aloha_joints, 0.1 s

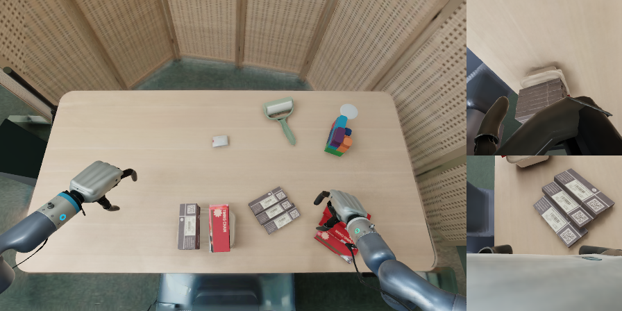R joints 23 -64 28 -116 -7 44 -62, 331 -277 122, -17 64 -75, 95 -10 -30, 74, tips -22 84 127, -37 144 137, -41 83 88, -49 72 69, -62 80 53. L joints -7 -59 -56 -108 -9 2 100, 371 276 211, -19 -43 -88, 92 -39 -1, 76, tips 17 76 131, 31 139 140, 31 77 82, 45 70 68, 61 81 61. Camera 223 -27 897, 36 1 -93, 2 -100 0
[-0.123, -1.035, -0.981, -1.892, -0.152, 0.039, 1.753, 0.77, 0.017, 0.076, 0.131, 0.031, 0.139, 0.140, 0.031, 0.077, 0.082, 0.045, 0.070, 0.068, 0.061, 0.081, 0.061, 0.395, -1.109, 0.494, -2.026, -0.129, 0.774, -1.079, 0.71, -0.022, 0.084, 0.127, -0.037, 0.144, 0.137, -0.041, 0.083, 0.088, -0.049, 0.072, 0.069, -0.062, 0.080, 0.053]

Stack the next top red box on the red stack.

[-0.123, -1.035, -0.981, -1.892, -0.152, 0.039, 1.753, 0.83, 0.017, 0.077, 0.131, 0.031, 0.139, 0.140, 0.031, 0.077, 0.082, 0.045, 0.070, 0.068, 0.061, 0.081, 0.061, 0.377, -1.108, 0.468, -1.930, -0.070, 0.821, -0.974, 0.79, -0.022, 0.084, 0.127, -0.037, 0.144, 0.137, -0.041, 0.083, 0.088, -0.049, 0.072, 0.068, -0.062, 0.080, 0.053]
